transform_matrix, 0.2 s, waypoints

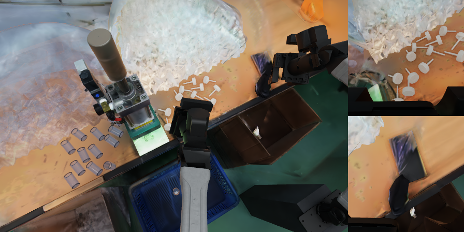R 467 -422 106, 36 -23 -90, -55 -83 -1, 74. L 518 3 85, 75 -23 -62, -47 -84 -27, 44. Camera 336 126 716, 32 -18 -93, -48 -88 0
right matrix: 0.753 -0.552 0.358 0.467 -0.501 -0.834 -0.230 -0.422 0.426 -0.006 -0.905 0.106; gripper: 0.074
left matrix: 0.458 -0.472 0.753 0.518 -0.494 -0.840 -0.225 0.003 0.739 -0.269 -0.618 0.085; gripper: 0.044

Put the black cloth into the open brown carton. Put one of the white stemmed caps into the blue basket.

right matrix: 0.759 -0.552 0.345 0.469 -0.499 -0.834 -0.235 -0.422 0.417 0.006 -0.909 0.096
left matrix: 0.469 -0.483 0.739 0.518 -0.513 -0.831 -0.218 0.006 0.719 -0.277 -0.637 0.075; gripper: 0.043
